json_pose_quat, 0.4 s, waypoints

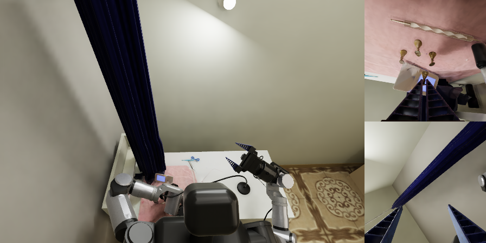R 383 -204 437, 44 81 38, -55 58 -60, 84. L 370 147 58, 51 19 -84, -43 90 -5, 8. Camera -96 56 1184, 68 -2 -73, -5 -100 -1
{"right": {"position": [0.383, -0.204, 0.437], "rotation": [0.817, -0.432, 0.351, 0.152], "gripper": 0.084}, "left": {"position": [0.370, 0.147, 0.058], "rotation": [0.283, -0.218, 0.933, 0.037], "gripper": 0.008}}

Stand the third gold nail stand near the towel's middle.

{"right": {"position": [0.383, -0.205, 0.437], "gripper": 0.085}, "left": {"position": [0.382, 0.140, 0.038], "rotation": [0.305, -0.186, 0.933, 0.043], "gripper": 0.002}}
